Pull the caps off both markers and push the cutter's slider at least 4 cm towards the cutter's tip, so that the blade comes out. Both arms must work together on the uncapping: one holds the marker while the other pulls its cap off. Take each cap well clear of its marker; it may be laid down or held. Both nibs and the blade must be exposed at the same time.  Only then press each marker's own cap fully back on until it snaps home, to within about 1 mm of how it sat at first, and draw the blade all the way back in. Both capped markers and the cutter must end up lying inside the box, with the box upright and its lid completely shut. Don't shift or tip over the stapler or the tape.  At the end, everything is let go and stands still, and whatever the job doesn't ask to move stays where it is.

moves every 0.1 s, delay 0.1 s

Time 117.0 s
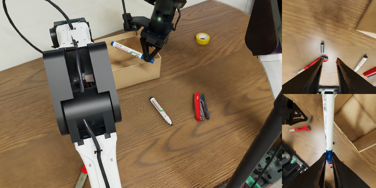C550 R507633397474596492529515594014 L467656368508600503577492564035

R505511534517478493490 L488514497496496504500
R505511534517478493490 L490512498497496503500
R506511534517478493490 L490512498497496503500
R505511534517478493490 L491512498497497503500
R505513534517478493490 L492511498497497502500
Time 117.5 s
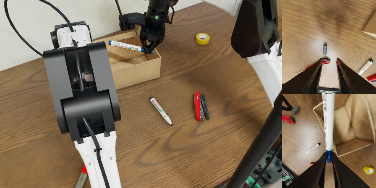C550 R506635409480598507504494600014 L466658367505600501576496565035

R503513533517478493490 L495507499
R504510525512483494490 L498502500
R505510521510486494490
R503509520509488495490
R503510518508489495490 L500499502
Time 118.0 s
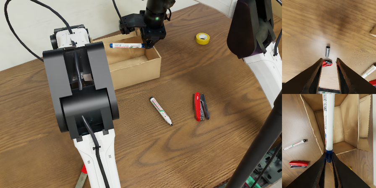C550 R505637418480596519482477596014 L464660366504600498574498567036

R504511516506490494490
R504511512504493495490
R503510511504494496490
R502508512504494497490
R503509511504494496490
